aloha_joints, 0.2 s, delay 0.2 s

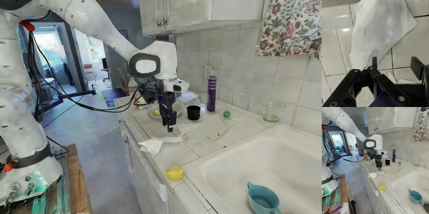R joints -6 9 -15 -128 3 136 -9, 498 -193 279, -2 0 -100, 23 97 -1, 60. Camera 172 -698 614, 47 80 -37, 84 -53 -7
[-0.104, 0.153, -0.266, -2.234, 0.058, 2.371, -0.158, 0.68]

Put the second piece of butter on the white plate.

[-0.171, 0.123, -0.316, -2.267, 0.065, 2.378, -0.269, 0.68]
